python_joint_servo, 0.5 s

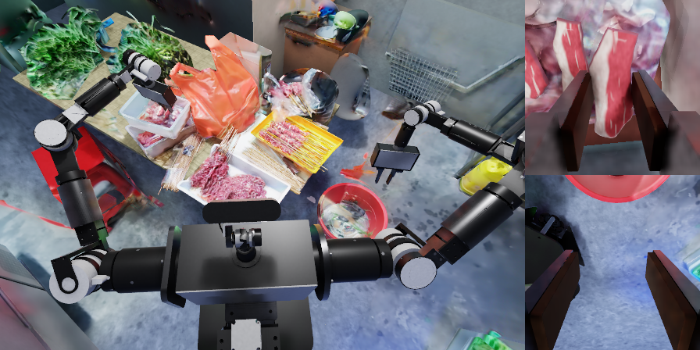R joints 46 46 -51 -94 131 86 40, 336 -531 92, -26 5 -97, -17 -98 0, 36. L joints -31 73 23 -61 -120 82 -10, 675 330 178, 18 -10 -98, -48 -88 0, 20. Camera -184 -32 1048, 51 -2 -86, -5 -100 0
right.servo_j([0.803, 0.804, -0.896, -1.644, 2.290, 1.499, 0.691])
right.gripper.move(0.036)
left.servo_j([-0.547, 1.275, 0.406, -1.063, -2.094, 1.436, -0.179])
left.gripper.move(0.020)

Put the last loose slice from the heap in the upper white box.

left.servo_j([-0.511, 1.301, 0.423, -1.033, -2.094, 1.437, -0.166])
left.gripper.move(0.019)
